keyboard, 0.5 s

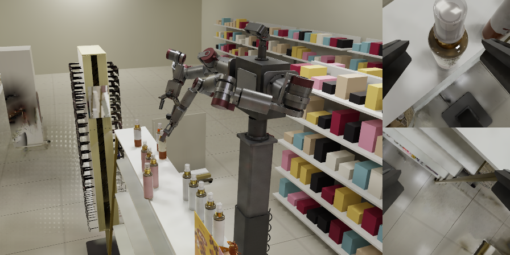R -155 714 2224, -30 95 -12, -83 -20 52, 82. L -139 723 1825, -48 87 15, 30 0 95, 66. Camera 848, 0 34 94, 100 0 0

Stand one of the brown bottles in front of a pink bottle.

L> a12 f19 w3
